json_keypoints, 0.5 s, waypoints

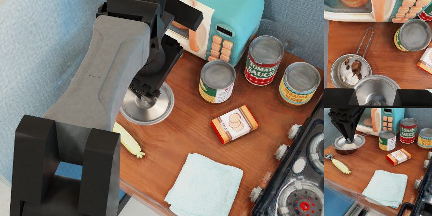R 299 117 91, 29 0 -96, 2 -100 1, 14. Camera -7 -128 828, 37 25 -89, 56 -83 0
{"arm": {"points": [263.6, 117.4, 205.5, 298.2, 134.2, 90.6, 299.0, 100.2, 90.9]}}

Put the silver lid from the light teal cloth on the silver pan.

{"arm": {"points": [278.4, 146.0, 205.3, 317.3, 155.1, 91.7, 317.2, 135.2, 91.8]}}
